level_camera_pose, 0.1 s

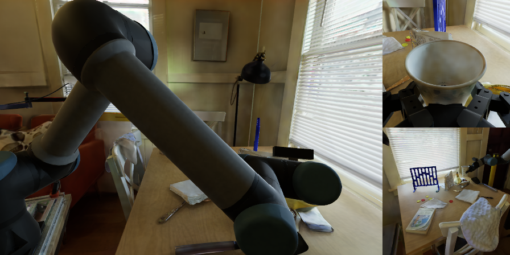R 289 291 552, 22 42 88, 97 0 -24, 74. Camera 443, 0 23 97, 100 -2 0
R572573388522542588597500476074

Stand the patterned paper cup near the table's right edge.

R587574368531543585594500465074
